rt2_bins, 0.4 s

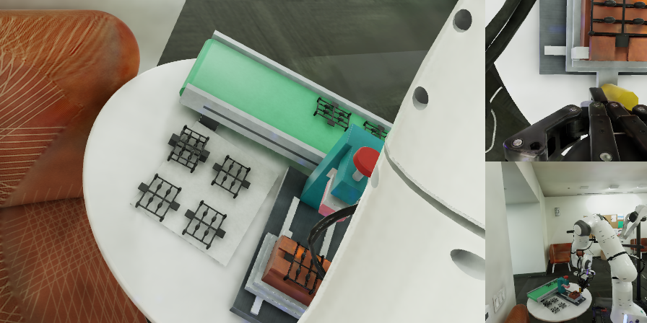R 239 -354 61, 22 10 -97, 79 -61 12, 1. Camera 0 197 702, 52 -50 -69, -30 -86 40

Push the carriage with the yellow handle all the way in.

0 154 108 128 128 128 127 255
